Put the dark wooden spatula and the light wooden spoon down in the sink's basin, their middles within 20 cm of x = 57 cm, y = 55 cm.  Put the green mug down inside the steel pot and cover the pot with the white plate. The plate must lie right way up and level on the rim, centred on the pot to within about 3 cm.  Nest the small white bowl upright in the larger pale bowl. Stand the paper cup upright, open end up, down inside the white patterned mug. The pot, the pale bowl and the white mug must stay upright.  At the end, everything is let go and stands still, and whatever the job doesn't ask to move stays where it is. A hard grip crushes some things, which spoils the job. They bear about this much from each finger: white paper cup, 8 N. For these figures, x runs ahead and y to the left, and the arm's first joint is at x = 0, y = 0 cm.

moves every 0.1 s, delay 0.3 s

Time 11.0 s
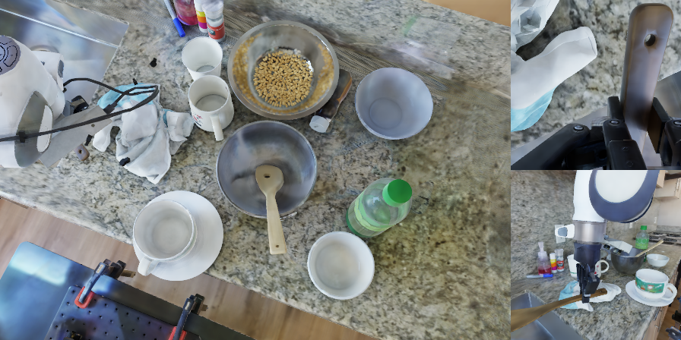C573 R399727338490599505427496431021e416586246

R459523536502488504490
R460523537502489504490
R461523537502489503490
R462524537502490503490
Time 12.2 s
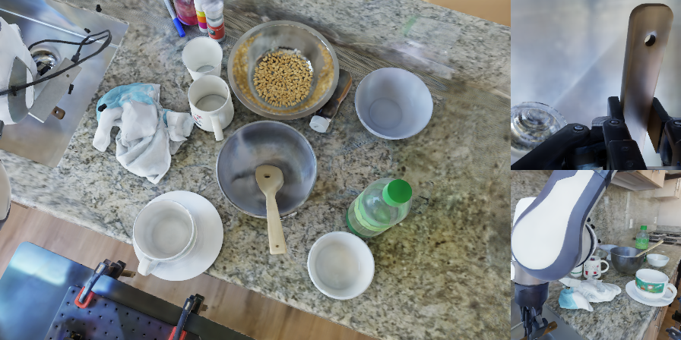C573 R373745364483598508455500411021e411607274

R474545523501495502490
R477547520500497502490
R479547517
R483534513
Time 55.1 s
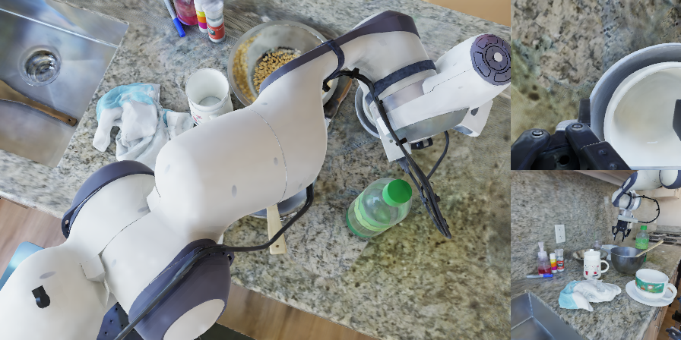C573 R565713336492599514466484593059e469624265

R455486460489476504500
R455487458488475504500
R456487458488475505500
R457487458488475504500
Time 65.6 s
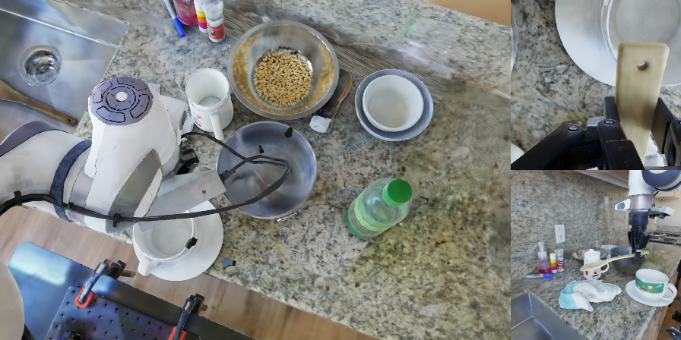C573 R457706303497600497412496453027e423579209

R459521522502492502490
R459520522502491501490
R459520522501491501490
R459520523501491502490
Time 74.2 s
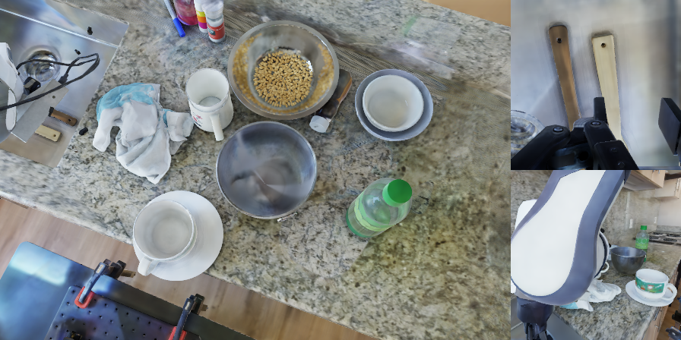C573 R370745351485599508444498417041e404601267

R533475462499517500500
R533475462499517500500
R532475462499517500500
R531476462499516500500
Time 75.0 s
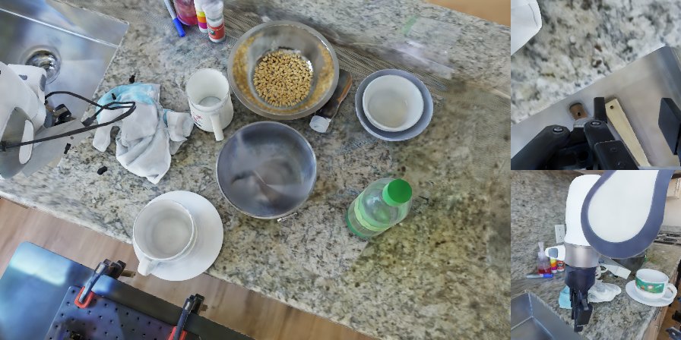C573 R390735335490599507421496439041e410589250

R532475462498515499500
R532475463499515499500
R533475463499515499500
R534475464499515499500
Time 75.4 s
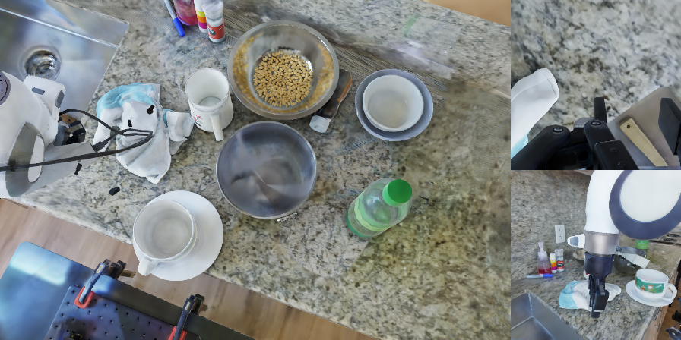C573 R400730326492599506412496453041e413584239

R535475464499515499500
R535476464499515499500
R535476464499515499500
R535476465500515498500
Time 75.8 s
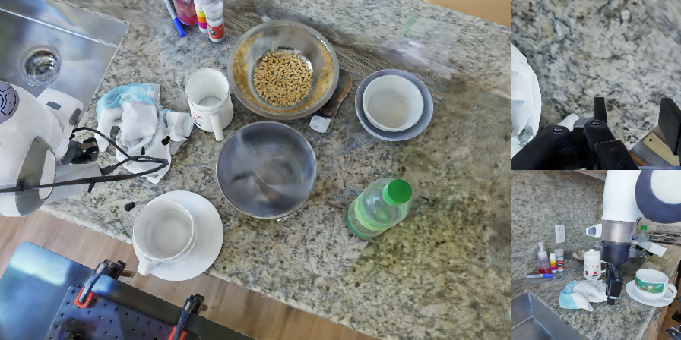C573 R410723315494600504405496470041e418580226

R535476465500515498500
R534476466500515498500
R534476466500515498500
R534477466500516498500
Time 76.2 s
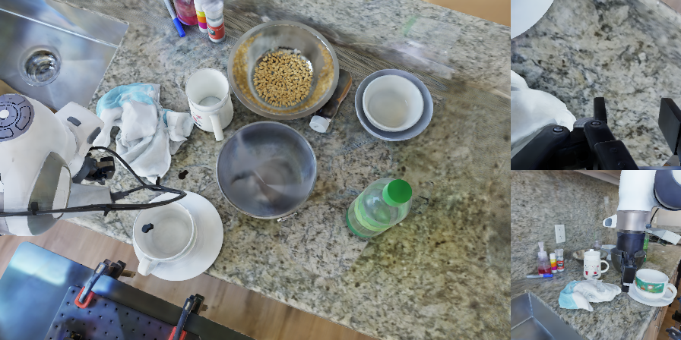C573 R419718307496600502401496484041e420579214

R534477467500515498500
R525483475501511499500
R522487478501510499500
R520491479500509498500
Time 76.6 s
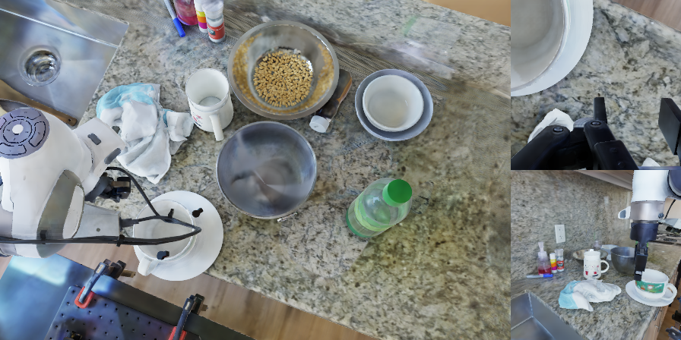C573 R430712297498600500400498502041e420580200

R520494480500508498500
R517495484500506498500
R513501488501504498500
R509505492501503499500
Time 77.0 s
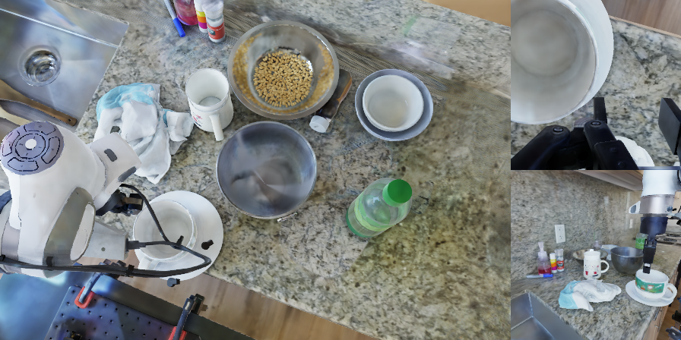C573 R436709291498600499401499512041e418582192

R507508494
R507509497
R507510499
R508511501502501498500
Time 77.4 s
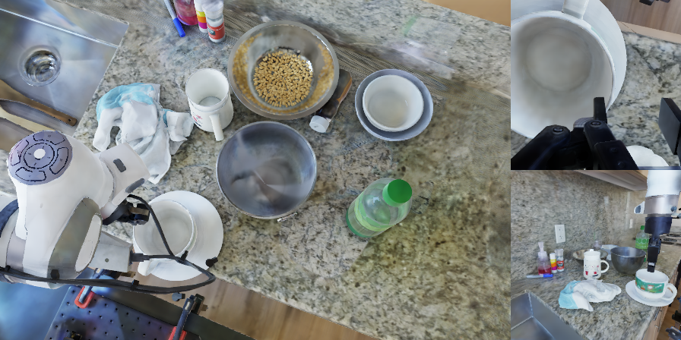C573 R438709288499600498401499516041e417583189

R508512502503501498500
R508510503503501498500
R507508503503500498500
R507505504503500498500
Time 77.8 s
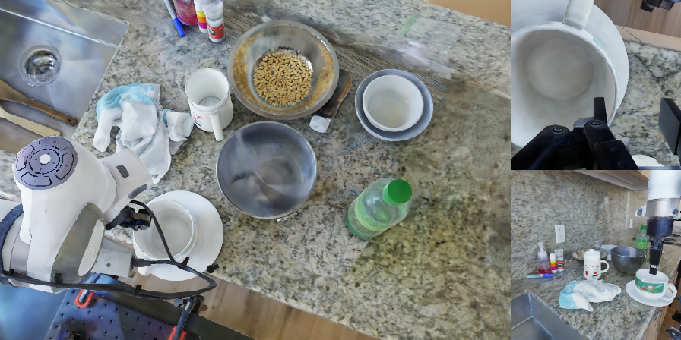C573 R439711286498600497401499517041e417582190

R506504504503500498500
R506503504503500499500
R506503504503500499500
R505503503
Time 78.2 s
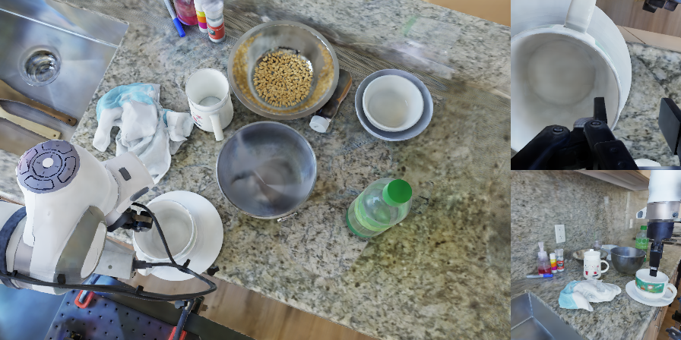C573 R439713286499600497402499518041e417582191

R503502502
R502501501
hold
hold
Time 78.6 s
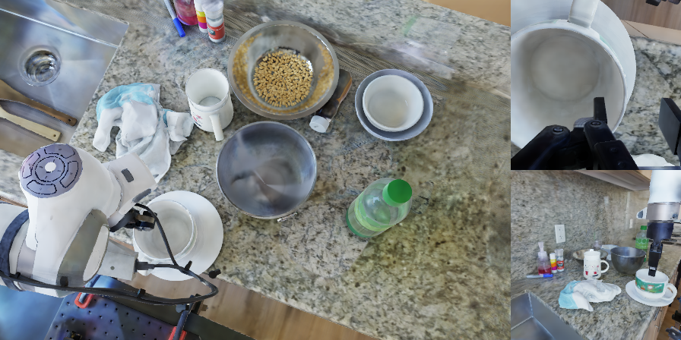C573 R440714287499600499402499519041e417582191

hold
hold
hold
R499512501
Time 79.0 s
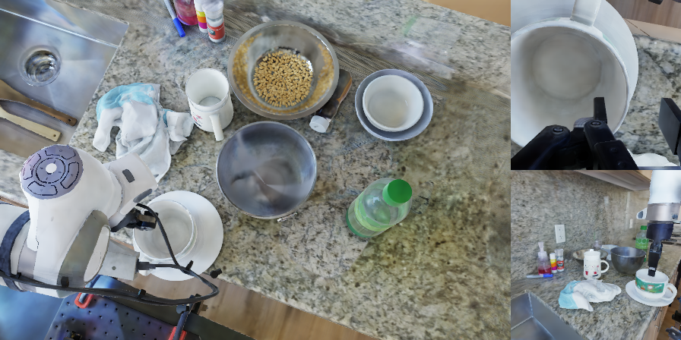C573 R441714287500600500402500518041e417582192

R499525502
R498537501
R499545500
R499534500498500500460
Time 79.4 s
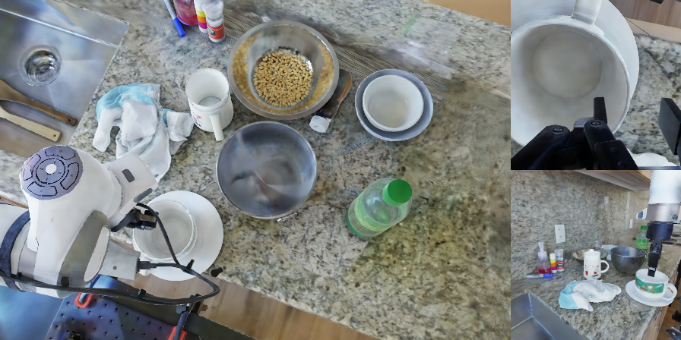C573 R441715287500600501402500518041e417582193

R500522501498500500460
R500510502498500500463
R500502504499500500473
R501498505500500500482
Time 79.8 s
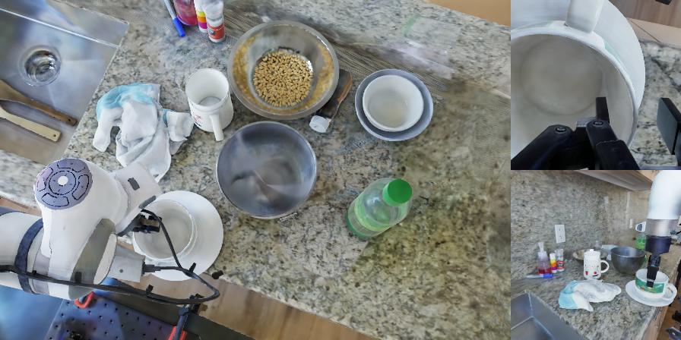C573 R440725287500600500402500517033e419580204

R501497505500501500491
hold
hold
hold
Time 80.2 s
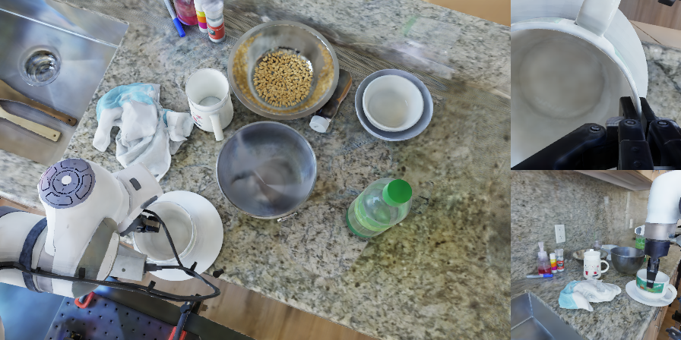C573 R440727287500600500401500517005e420579208

hold
hold
hold
hold
R499484500
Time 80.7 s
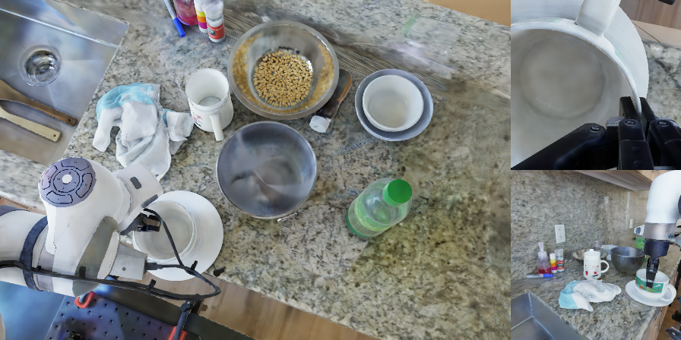C573 R441727288500600500401500517005e420579208

R499470500
R507449505
R513432510
R525427516504500500496
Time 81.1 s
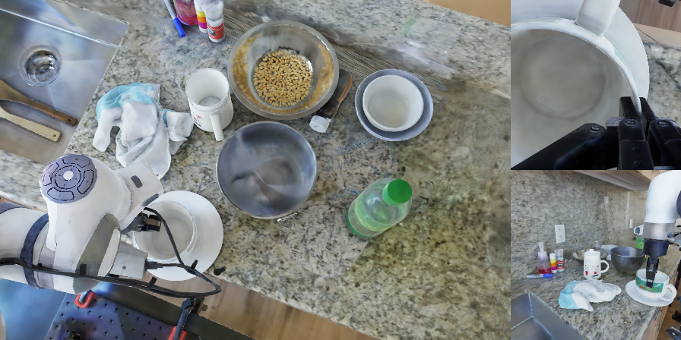C573 R441726287500600498402501518005e420579207

R536428519504499500496
R544433520503498500496
R549438521
R550444522
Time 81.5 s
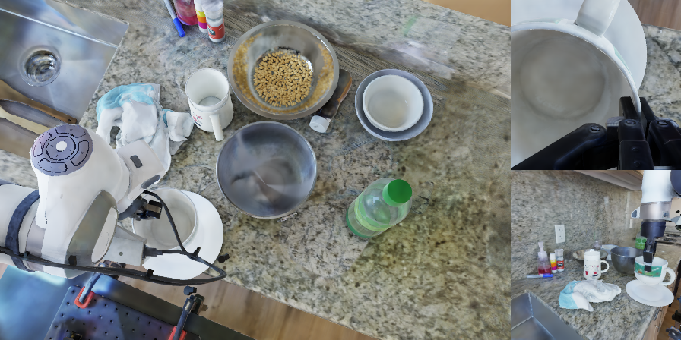C573 R446707292500600498402500519005e418581196

R549448522500497498496
R547469523499497497496
R546489524498497496496
R546503525498497497496
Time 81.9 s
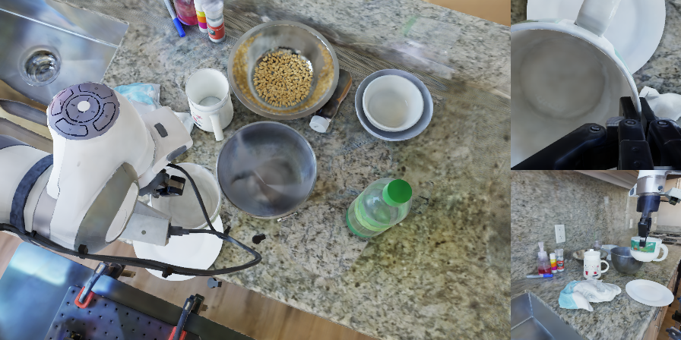C573 R457691298499600500402499520005e418581193

R546509526498497498496
R548509528499496498496
R549508531500496498496
R537505526501497498496
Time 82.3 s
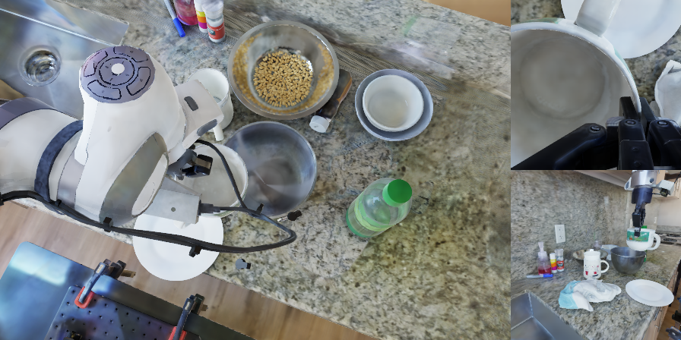C573 R468686304501600499402501521005e420580201

R533504525502497499496
R529503524503497499496
R528502523503497500496
R523502520504497500496
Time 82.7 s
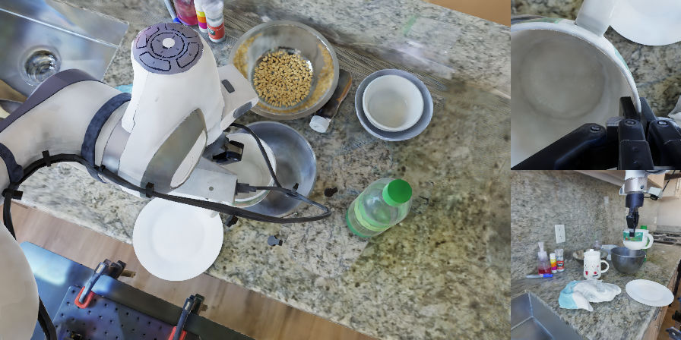C573 R480689309502600496402503520005e424579213

R521502518504497500496
R518501517504497500496
R516501516504498500496
R515500515504498500496
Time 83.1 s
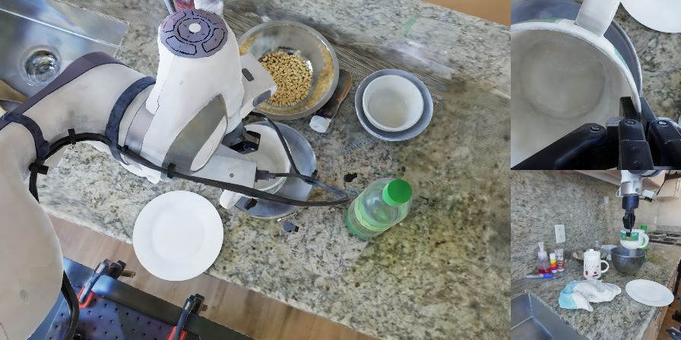C573 R486690313502600496402503520005e426580220

R515500514504498500496
R515500513504497500496
R515500513504497500496
R513500512504497500496
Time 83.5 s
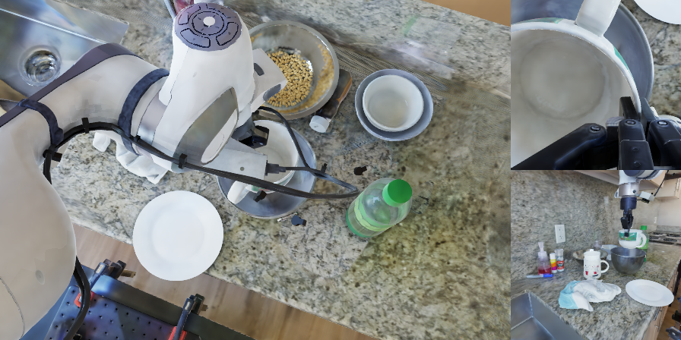C573 R489690315502600496402503520005e427580223

R510500510504498500496
R508499509504498500496
R506499508504498500496
R506498507504497500496
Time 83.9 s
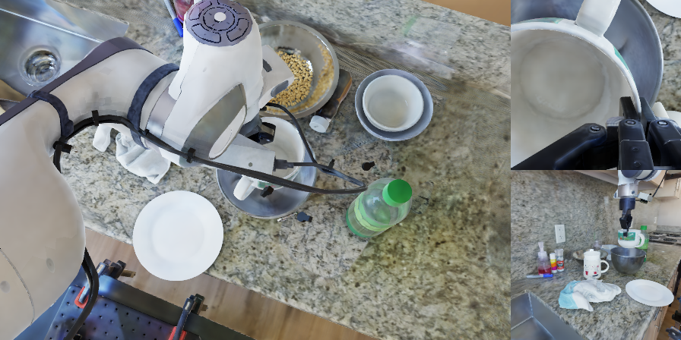C573 R491691317502600496402503520005e428581226

R505498507504497500496
R505499506503498499496
R503500504
R501500502
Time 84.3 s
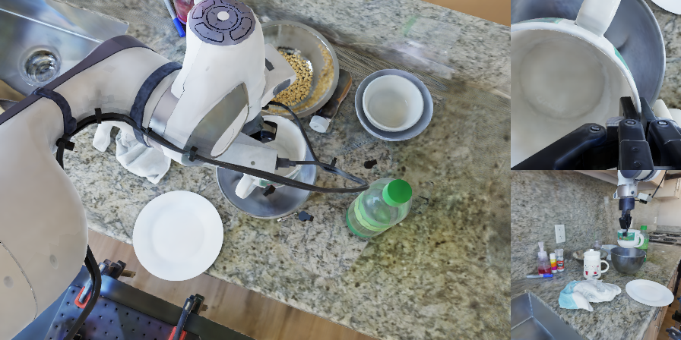C573 R492691318502600497402503519005e429581226

hold
hold
hold
hold
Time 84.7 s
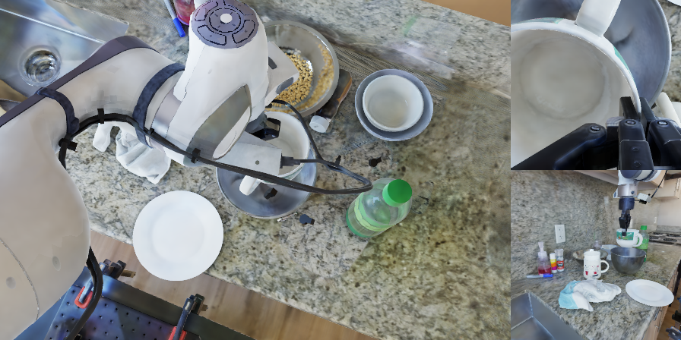C573 R493690319503600499402503518005e429581226

R499513500
R499526500
R499539499
R498548498
R498551497
R498550497
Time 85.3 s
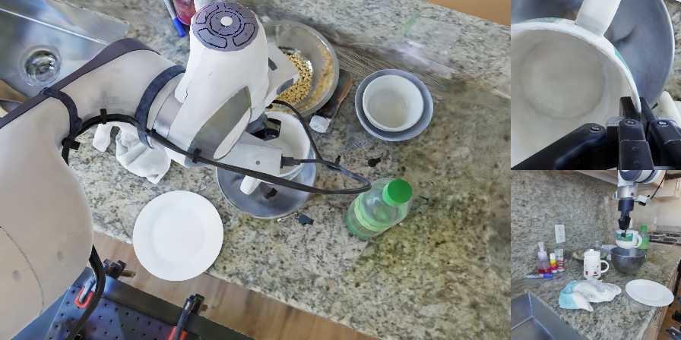C573 R493693320503600499402503518005e429581228

R497536497
R497531497
R497527497
R497525497
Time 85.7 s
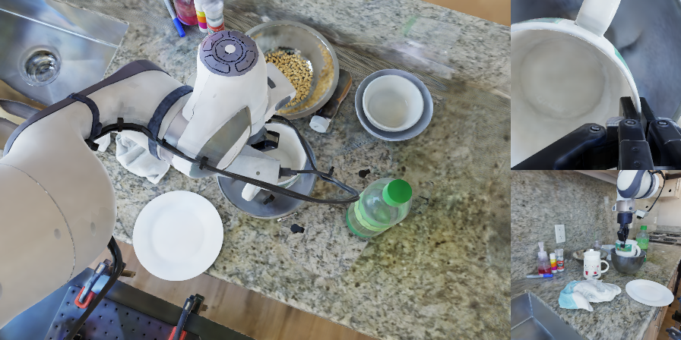C573 R494708320503600499402503518005e431583235

R497520496
R496518496
R496515497
R496513497
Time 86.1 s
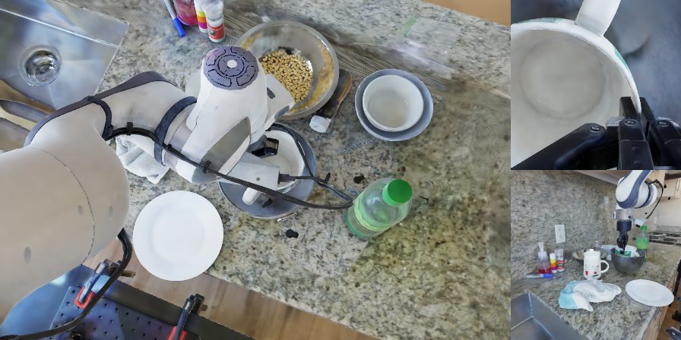C573 R494717320503600499402503518005e433586241

R496512497
R496512496
R496511496
R496511496
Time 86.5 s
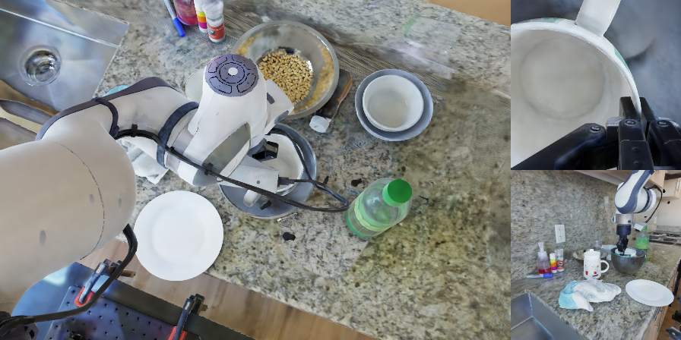C573 R494721320503600499402503518005e434587244

R495509496
R495506496500500501514
R495503496500500501510
R496501496501500501509
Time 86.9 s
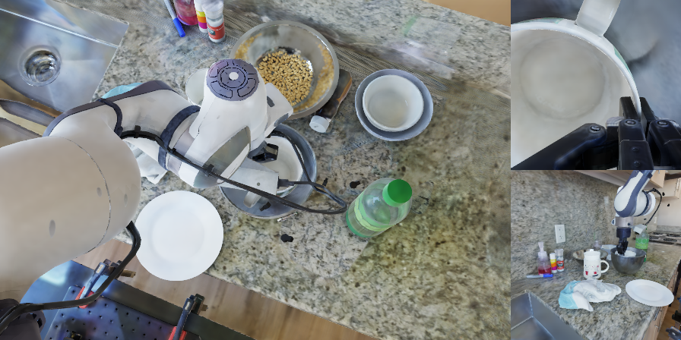C573 R494724320503600499402503518005e434588245

R496501496
R496501495
R496501495
R496501495
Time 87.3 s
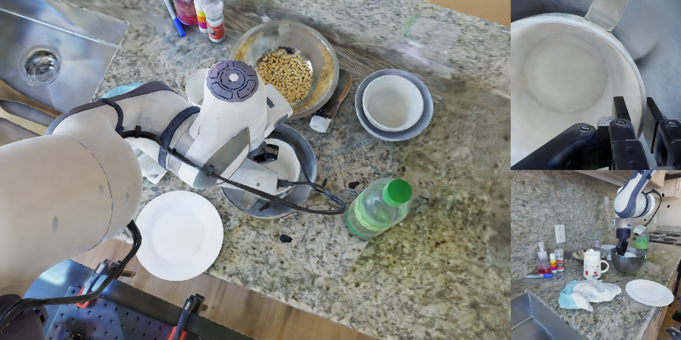C573 R494724320503600499402503518015e434588246

R496501495
R497500496
R497499498
R498499500
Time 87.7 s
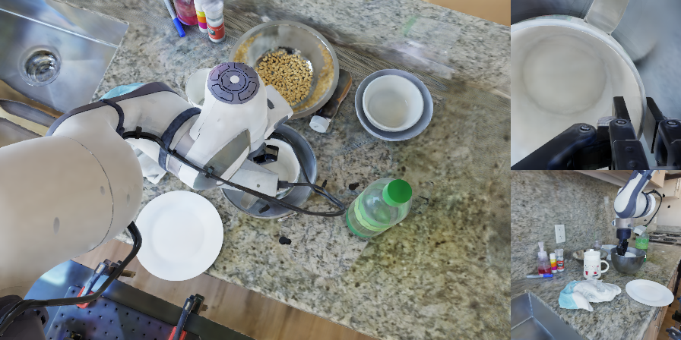C573 R494725320503600499402503518015e434588246

hold
hold
hold
hold
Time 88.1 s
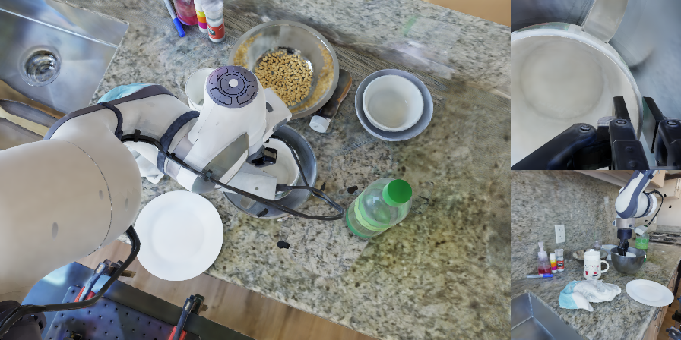C573 R493725319502600499402502518015e434587245

hold
R500485500
R500470500
R498449499
R495433496
R483444490497501500486
R473461485496502499486
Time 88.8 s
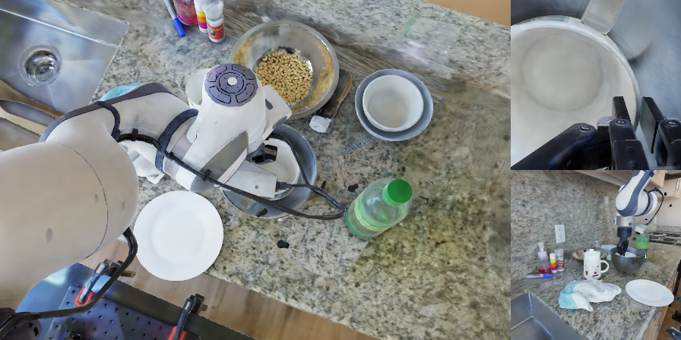C573 R493721320502600501402502518015e433586242

R462486481496503499488
R455503478495504499500
R453512476496506500500
R455513477497507499500
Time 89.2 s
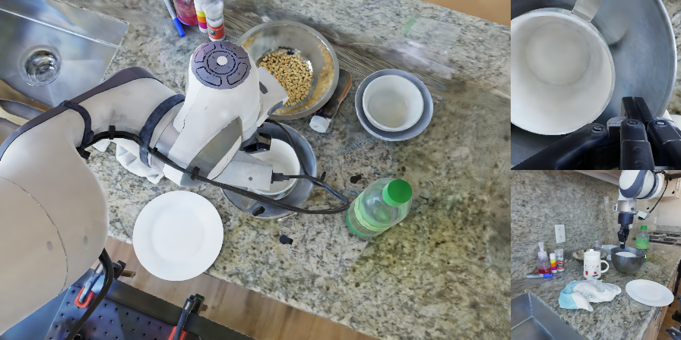C573 R487705319501600503401501517001e429582231

R459515478498511499500
R461516478499515499500
R462517480499513498500
R462517481499510498500
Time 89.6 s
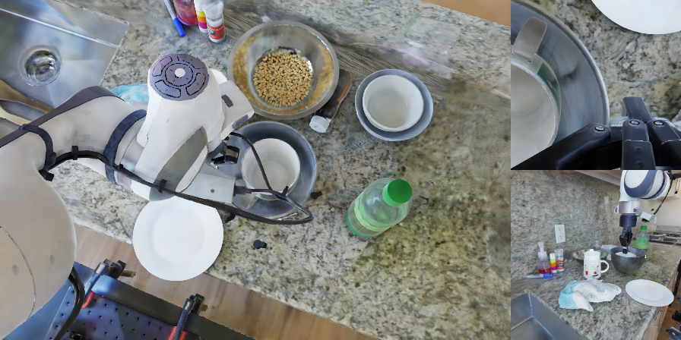C573 R474709314499600500402499521001e427581225

R461517482500506498500
R460516483500504498500
R460516483500504498500
R460516483500504498500
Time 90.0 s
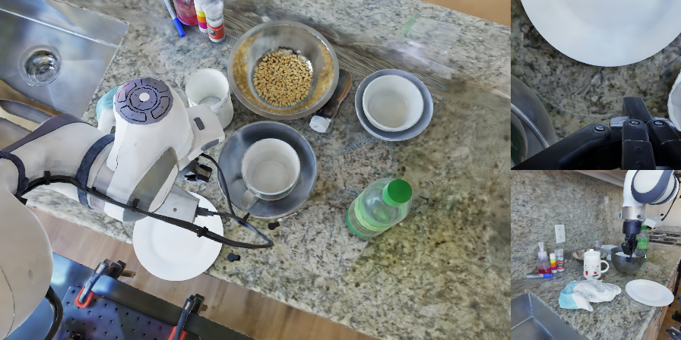C573 R462715308498600500405498531001e424580221

R460516484500503498500
R459516484500503498500
R459516485500503498500
R460516485500503498500
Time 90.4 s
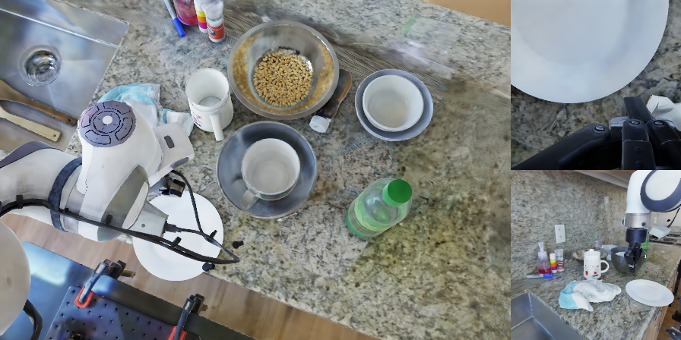C573 R450721304498600500406498533001e422579219

R471511490500503498500
R477514492500503499500
R482516495500503499500
R484518496
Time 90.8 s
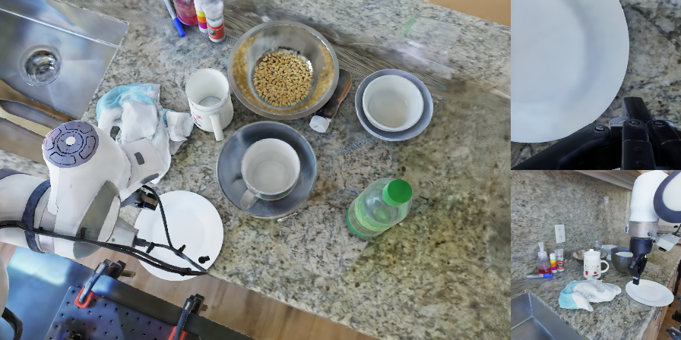C573 R438727299499600500406499534001e420579218

R486517498
R490518500
R493517502
R495517503
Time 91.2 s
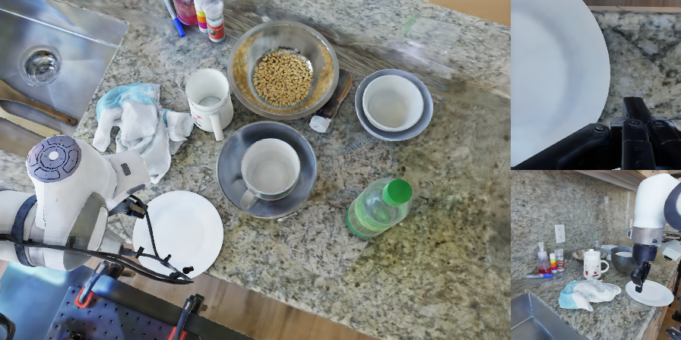C573 R433730296500600501406499535001e420579220

R495516503
R495515503
R495515503
R495514504
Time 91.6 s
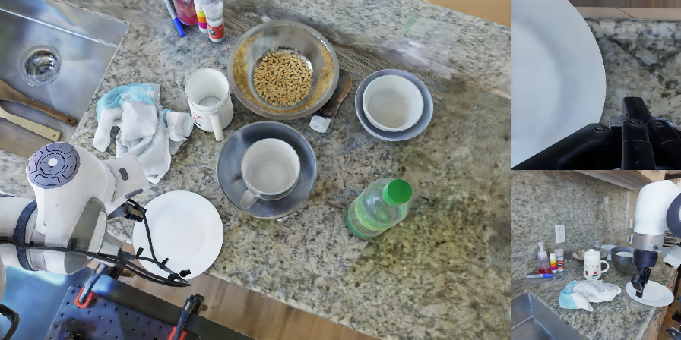C573 R432734296500600501406500535001e420580224

R495512504
R495509504
R495507504
R495505505
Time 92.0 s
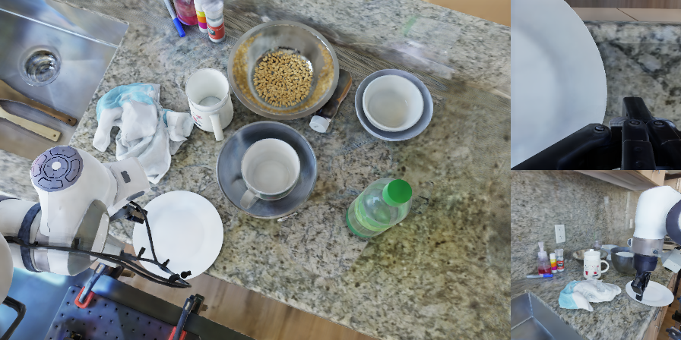C573 R432737295500600501406500535001e421580228

R495504505
R495504505
R496504505
R497503505
